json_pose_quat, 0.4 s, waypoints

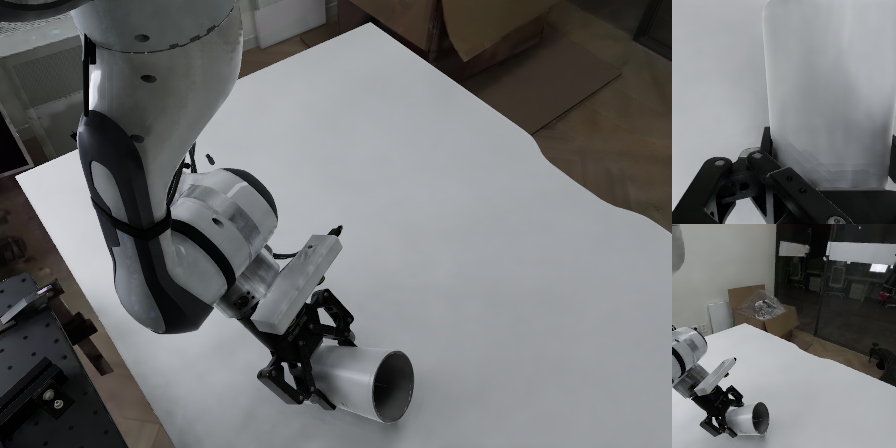R 420 -90 40, 29 -68 -67, -92 -39 0, 74. Camera 200 -352 767, 39 50 -77, 79 -62 0
{"arm": {"position": [0.420, -0.090, 0.040], "rotation": [0.225, 0.763, -0.504, 0.337], "gripper": 0.074}}

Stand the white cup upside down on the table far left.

{"arm": {"position": [0.422, -0.086, 0.068], "rotation": [0.219, 0.764, -0.507, 0.334], "gripper": 0.035}}
